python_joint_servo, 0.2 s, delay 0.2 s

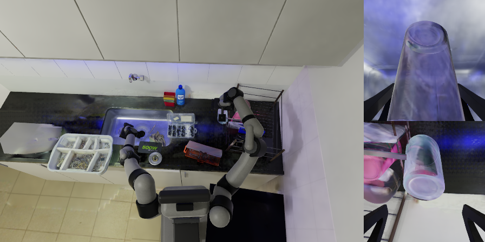R joints 44 159 66 -74 2 -61 -54, 556 -258 227, 25 -17 -95, 18 98 -13, 88. L joints -41 24 -39 -35 -72 5 -49, 554 445 -64, 22 55 -81, -96 28 -7, 69. Camera -92 -3 1282, 47 0 -88, -4 -100 -2
right.servo_j([0.771, 2.769, 1.159, -1.290, 0.041, -1.069, -0.949])
right.gripper.move(0.088)
left.servo_j([-0.711, 0.412, -0.688, -0.610, -1.253, 0.081, -0.863])
left.gripper.move(0.069)

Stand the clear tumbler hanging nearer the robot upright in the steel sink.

right.gripper.move(0.090)
left.servo_j([-0.682, 0.397, -0.644, -0.607, -1.298, 0.085, -0.848])
left.gripper.move(0.055)
